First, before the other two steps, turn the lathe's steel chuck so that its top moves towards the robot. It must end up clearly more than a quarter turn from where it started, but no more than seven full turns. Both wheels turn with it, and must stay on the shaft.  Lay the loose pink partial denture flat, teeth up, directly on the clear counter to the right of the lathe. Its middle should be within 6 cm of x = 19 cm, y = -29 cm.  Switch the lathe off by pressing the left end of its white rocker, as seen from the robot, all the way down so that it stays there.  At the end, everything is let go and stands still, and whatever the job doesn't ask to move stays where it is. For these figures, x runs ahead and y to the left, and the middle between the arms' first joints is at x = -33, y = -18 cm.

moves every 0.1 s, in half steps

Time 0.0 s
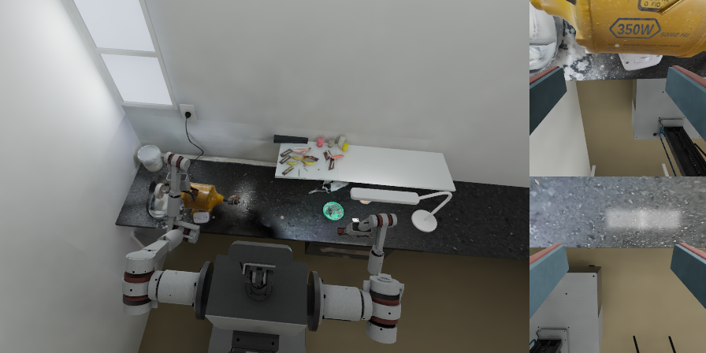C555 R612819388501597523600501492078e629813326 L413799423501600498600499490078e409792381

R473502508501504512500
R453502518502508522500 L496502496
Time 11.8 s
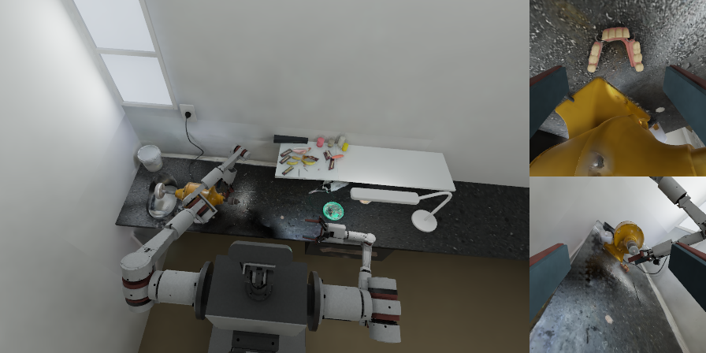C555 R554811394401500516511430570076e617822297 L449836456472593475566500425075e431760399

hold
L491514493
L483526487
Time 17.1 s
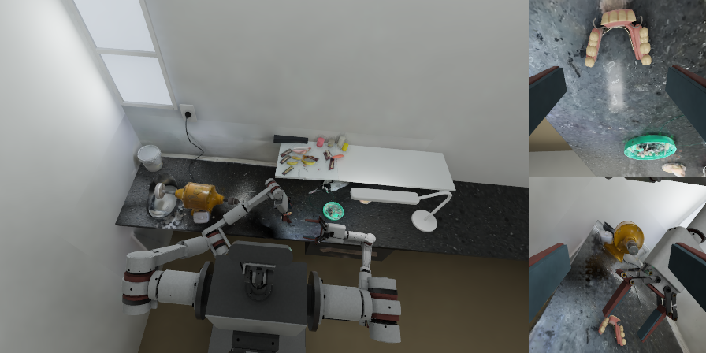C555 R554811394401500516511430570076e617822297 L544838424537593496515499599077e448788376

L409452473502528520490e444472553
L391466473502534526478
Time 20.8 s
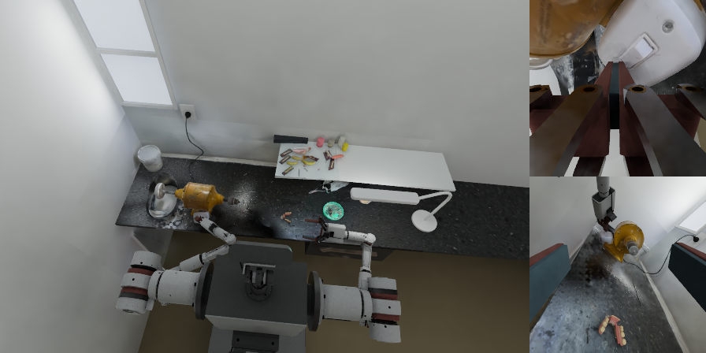C555 R554811394401500516511430570076e617822297 L420832415437554556553583480000e399821335

hold
L500502502
L500506504
L500504502e510506481
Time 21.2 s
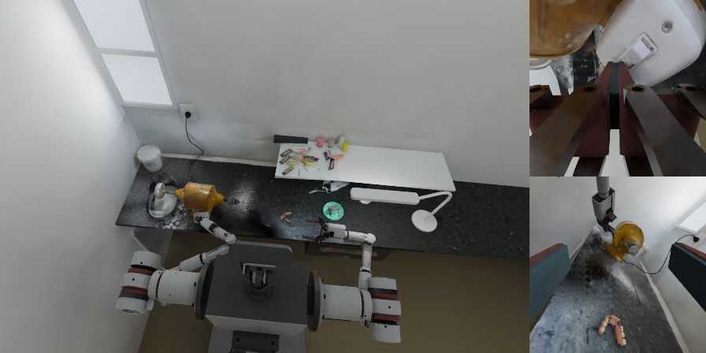C555 R554811394401500516511430570076e617822297 L420833415436554556552583480000e400821334

Le510506481
hold
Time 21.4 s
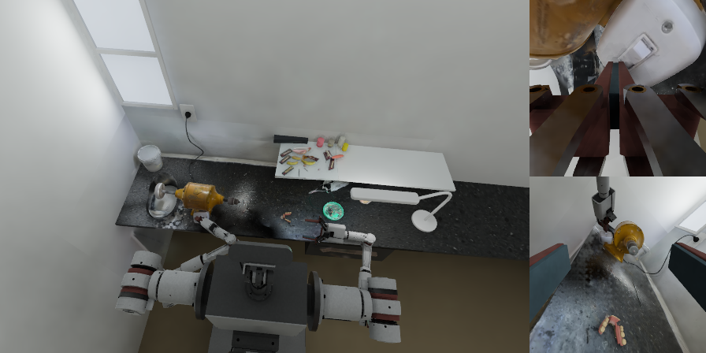C555 R554811394401500516511430570076e617822297 L420833415436554556552583480000e401822333

hold
hold
L499490492500502500514
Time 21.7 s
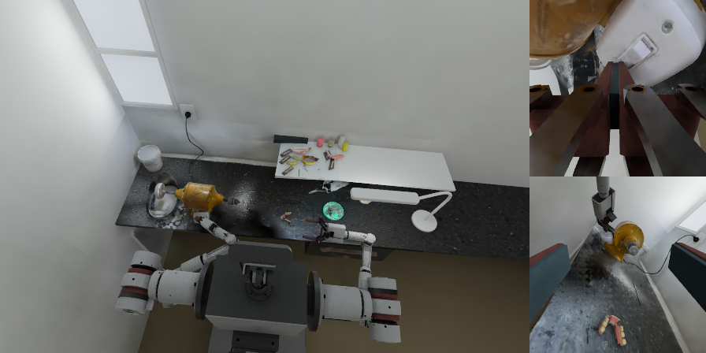C555 R554811394401500516511430570076e617822297 L420832415437554556552583480001e401822333

L501478484500502500506
L504472478500500500529e524508476
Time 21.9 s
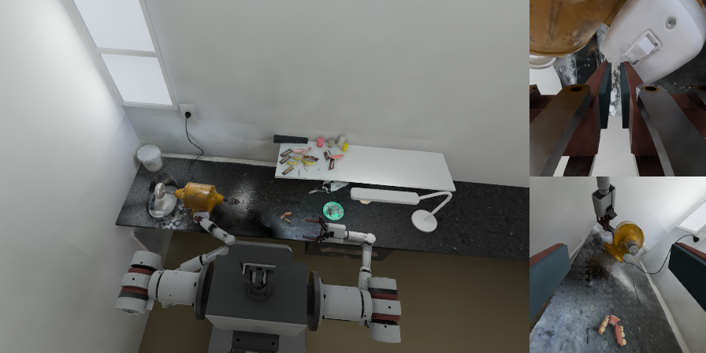C555 R554811394401500516511430570076e617822297 L420831414437554556552583479008e400822332

L508466475500500498523e536510469
L510468471500498498540
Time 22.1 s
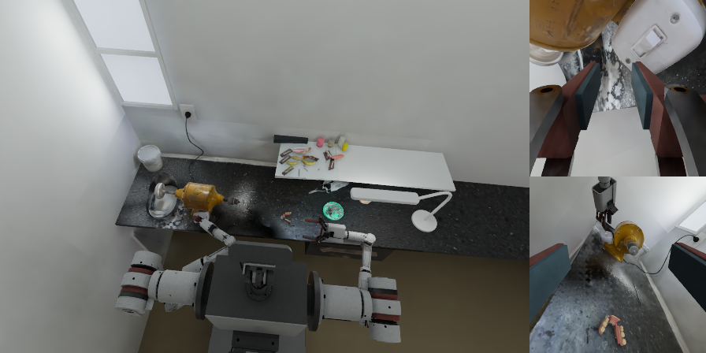C555 R554811394401500516511430570076e617822297 L421826411437554556552583479032e405823329

L510470473500500500539
L508478481500502500540
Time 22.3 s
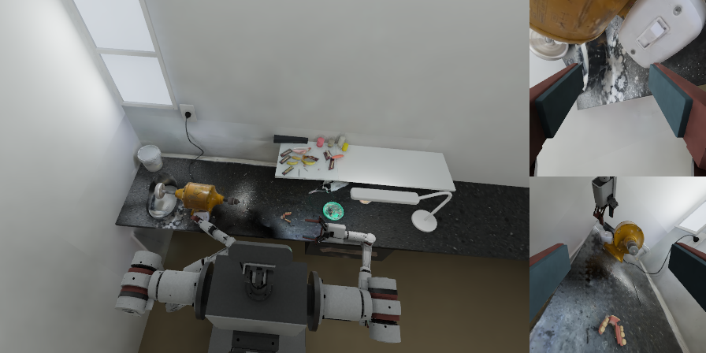C555 R554811394401500516511430570076e617822297 L422823408437554556552583479061e407823328

L505486490500500500524e531508467
L504492496500500500511e529508467
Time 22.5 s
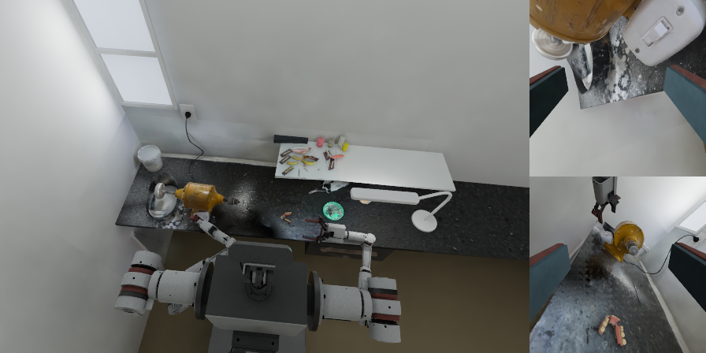C555 R554811394401500516511430570076e617822297 L423821407437553556552583479077e409824326

L501502494
hold
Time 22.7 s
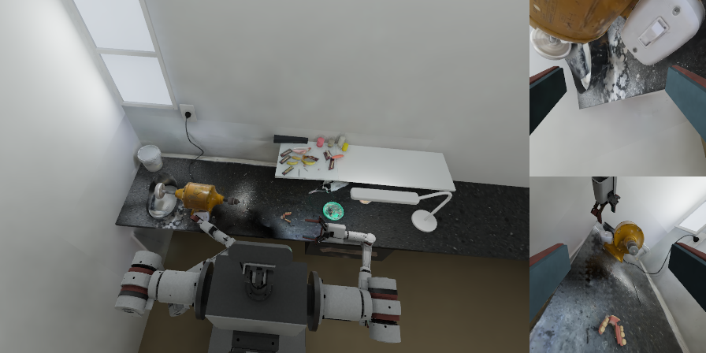C555 R554811394401500516511430570076e617822297 L423821407437554556552583479077e410824325

hold
hold
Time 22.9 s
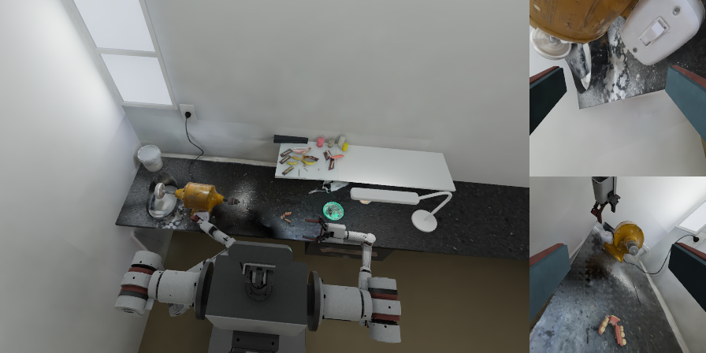C555 R554811394401500516511430570076e617822297 L423821407437554556552583479077e410824325

hold
hold
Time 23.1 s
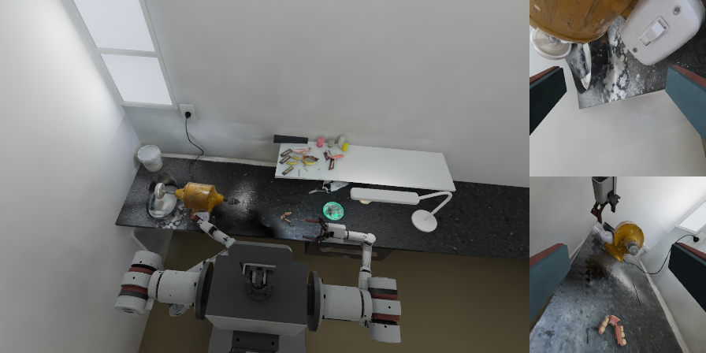C555 R554811394401500516511430570076e617822297 L423821407437554556552583479077e410824325

hold
hold
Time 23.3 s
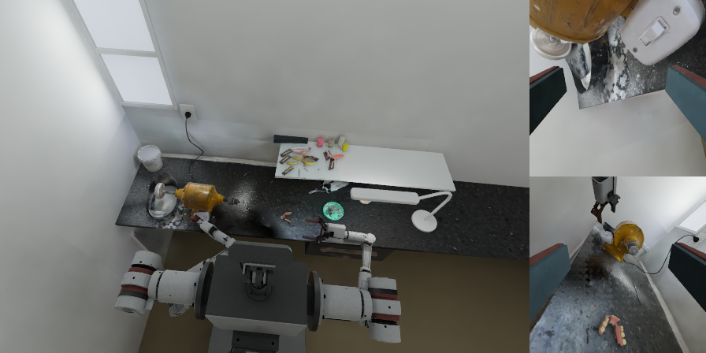C555 R554811394401500516511430570076e617822297 L423821407437554556552583479077e410824325

hold
hold
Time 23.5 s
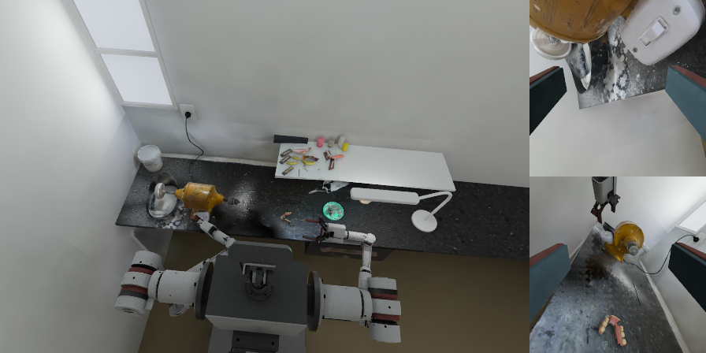C555 R554811394401500516511430570076e617822297 L423821407437554556552583479077e410824325

hold
hold
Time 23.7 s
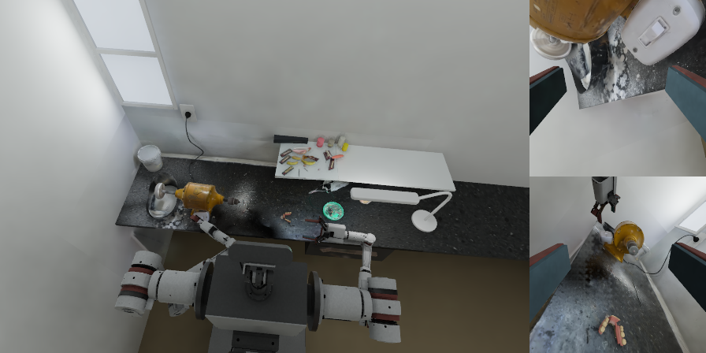C555 R554811394401500516511430570076e617822297 L423821407437554556552583479077e410824325

done
